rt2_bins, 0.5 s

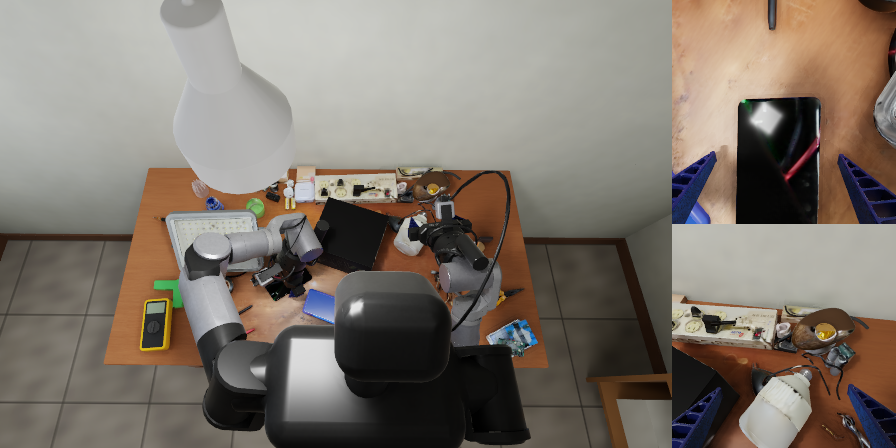R 443 -220 235, 82 13 -56, 16 -99 1, 103. L 302 221 29, -23 34 -91, 83 55 0, 103. Camera -13 49 1233, 40 0 -92, 1 -100 0

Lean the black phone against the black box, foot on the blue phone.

0 128 128 128 128 128 128 0 128 128 119 128 128 128 1
